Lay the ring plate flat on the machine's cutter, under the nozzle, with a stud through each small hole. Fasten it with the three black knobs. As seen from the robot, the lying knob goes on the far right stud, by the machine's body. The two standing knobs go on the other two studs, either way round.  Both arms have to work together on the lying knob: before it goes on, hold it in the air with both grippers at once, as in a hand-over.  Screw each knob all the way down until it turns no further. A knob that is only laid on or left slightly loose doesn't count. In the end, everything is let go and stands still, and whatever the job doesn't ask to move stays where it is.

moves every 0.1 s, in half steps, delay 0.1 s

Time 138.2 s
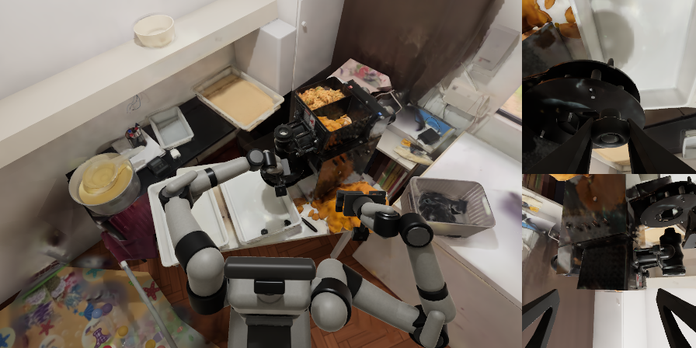C557 R562691358505564577400503505089e597706268 L506747410503596527401507485030e431679348

L519512510
L516512508
L513512506
L511510505
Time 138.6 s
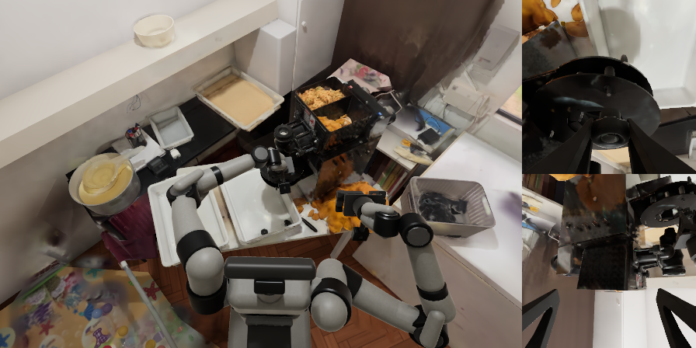C557 R562691358505564577400503505089e597706268 L510748413503596526401507485030e435681350

L507512500
L502516497
L499518497
L499520497
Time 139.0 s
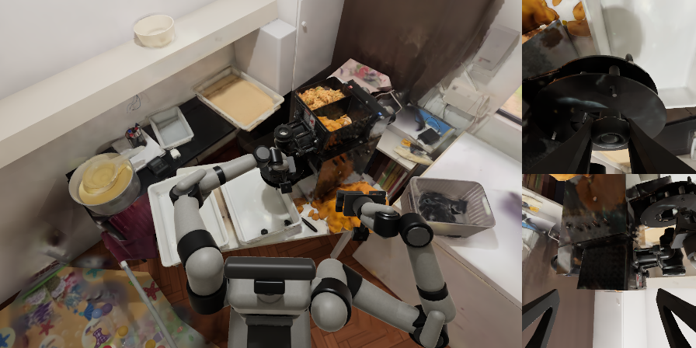C557 R562691358505564577400503505089e597706268 L510749413502596526401507485030e436682351

L502516497
L503510495
L502508497
L502506497
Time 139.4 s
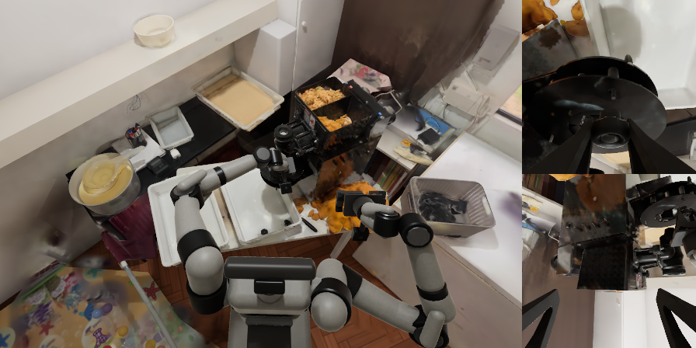C557 R562691358505564577400503505089e597706268 L510750414502596526401506485030e436682351

L502506497
L501506496
L501506498
L501504498
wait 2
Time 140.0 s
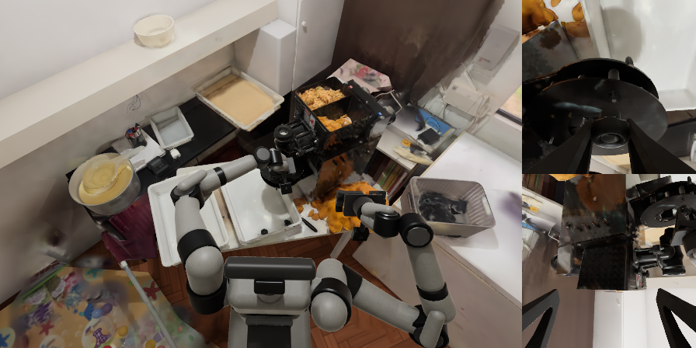C557 R562691358505564577400503505089e597706268 L511751413502597526401507485030e436683351

hold
L498510496
L494518494
L493518496
L497512498
L499510502
